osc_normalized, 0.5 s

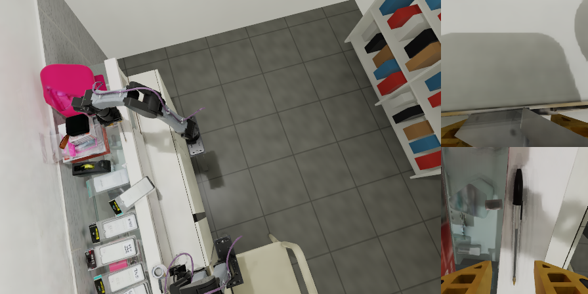R 339 -462 282, 1 -1 -100, -99 -13 -1, 29. L 278 310 158, 70 -7 -71, -7 -100 3, 44. Camera -32 80 1418, -7 -23 -97, -96 29 0

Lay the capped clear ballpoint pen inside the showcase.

[0.002, -0.003, -0.001, -0.002, -0.004, -0.005, 0.41, 0.004, 0.001, 0.000, 0.000, 0.000, 0.000, 0.13]
